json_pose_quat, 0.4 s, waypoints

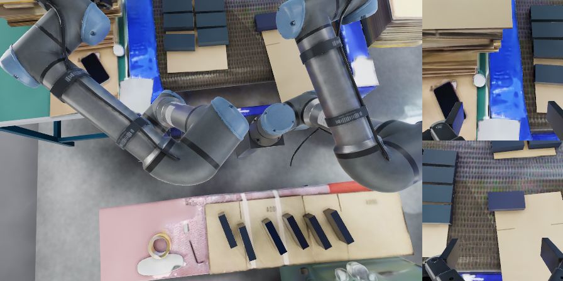R 381 -326 553, 48 -1 -88, 0 -100 1, 87. L 372 324 562, 49 2 -87, -2 -100 -3, 87. Camera -200 16 1171, 17 -2 -98, -11 -99 0
{"right": {"position": [0.381, -0.326, 0.553], "rotation": [0.005, 0.969, 0.001, 0.245], "gripper": 0.087}, "left": {"position": [0.372, 0.324, 0.562], "rotation": [0.013, -0.967, 0.012, -0.255], "gripper": 0.087}}

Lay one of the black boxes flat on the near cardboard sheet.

{"left": {"position": [0.369, 0.275, 0.550], "rotation": [-0.015, -0.968, 0.061, -0.242]}}
